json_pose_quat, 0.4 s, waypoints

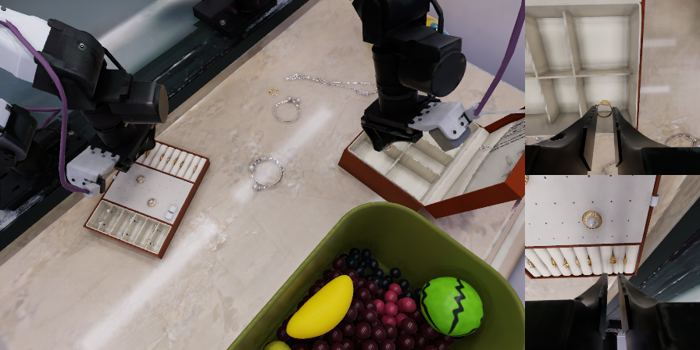R 141 -139 48, -1 -1 -100, -94 -34 1, 12. L 492 146 86, 48 -4 -88, -7 -100 1, 20. Camera 543 -255 622, -30 34 -89, 75 66 0
{"right": {"position": [0.141, -0.139, 0.048], "rotation": [0.009, 0.819, -0.573, 0.000], "gripper": 0.012}, "left": {"position": [0.492, 0.146, 0.086], "rotation": [0.012, 0.968, -0.033, 0.247], "gripper": 0.020}}

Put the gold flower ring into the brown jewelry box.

{"right": {"rotation": [0.008, 0.819, -0.574, -0.002]}, "left": {"position": [0.494, 0.152, 0.084], "rotation": [0.005, 0.969, -0.028, 0.246], "gripper": 0.014}}
